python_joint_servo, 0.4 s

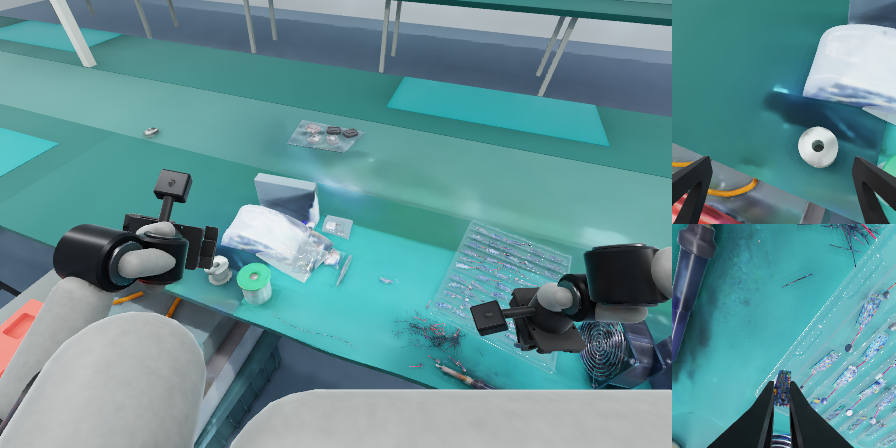R joints -69 68 -104 -117 6 38 -35, 312 -259 60, -1 -5 -100, 100 1 -1, 9. L joints 26 46 32 -149 55 69 19, 454 330 166, 73 14 -66, -2 -97 -23, 89. Torso joints 627. Base. Camera 64 63 599, 70 0 -71, 0 -100 0
right.servo_j([-1.210, 1.186, -1.808, -2.050, 0.104, 0.669, -0.610])
right.gripper.move(0.009)
left.servo_j([0.451, 0.795, 0.558, -2.606, 0.955, 1.199, 0.337])
left.gripper.move(0.089)
torso.move(0.627)
base.move(0.000, 0.000, 0.000)

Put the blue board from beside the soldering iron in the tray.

right.servo_j([-1.101, 1.243, -1.658, -2.029, 0.296, 0.796, -0.529])
right.gripper.move(0.006)
